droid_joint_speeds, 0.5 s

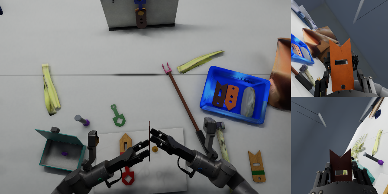R joints 56 40 -90 -74 129 2 48, 527 -4 226, 43 86 25, 50 0 -87, 47. L joints -42 45 72 -83 -118 6 -43, 490 21 208, 44 -86 25, -50 -1 87, 61. Camera 451 8 864, 30 3 -95, 2 -100 -2

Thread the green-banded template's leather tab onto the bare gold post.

[0.00, 0.00, 0.00, 0.00, 0.00, 0.00, 0.00, 0.95, -0.01, 0.00, 0.00, 0.00, 0.00, 0.00, 0.02, 0.96]
